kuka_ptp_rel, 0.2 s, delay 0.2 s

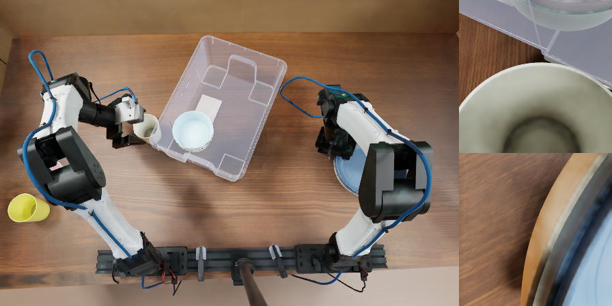R joints 3 109 69 -61 18 28, 288 -291 44, -17 -30 -94, -41 -84 35, 45. L joints 20 123 94 -74 39 112, 374 282 88, 6 -66 -75, -100 -9 -1, 98. Camera 28 29 898, 30 0 -95, -2 -100 0

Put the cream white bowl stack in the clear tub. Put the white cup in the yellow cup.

R: GRIP(44.3)
L: PTP_REL {A1 -0.53, A2 -0.10, A3 -1.20, A4 1.60, A5 0.12, A6 -0.71}
L: GRIP(98.0)
